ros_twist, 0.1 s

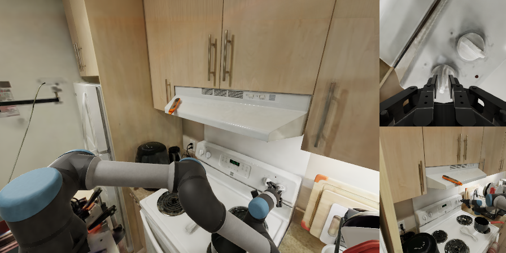R 910 -312 209, 97 0 -25, 20 61 77, 19. Camera 85 -496 836, 63 70 -33, 74 -67 -2

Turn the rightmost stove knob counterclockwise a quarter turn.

twist: {linear: {x: 0.000, y: 0.000, z: 0.000}, angular: {x: 0.02, y: 0.00, z: -0.02}}
gripper: {position: 0.042}
